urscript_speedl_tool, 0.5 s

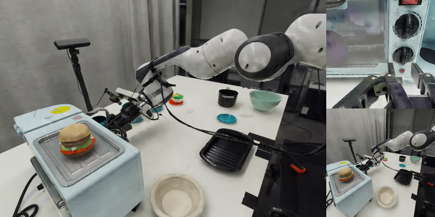R -236 395 559, -64 29 -71, -74 1 67, 31. Camera 488, -1 46 89, 100 3 0

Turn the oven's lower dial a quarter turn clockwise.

speedl(in_tool([-0.001, 0.000, 0.031, 0.00, 0.00, 0.00]), a=5)
rq_move(163)
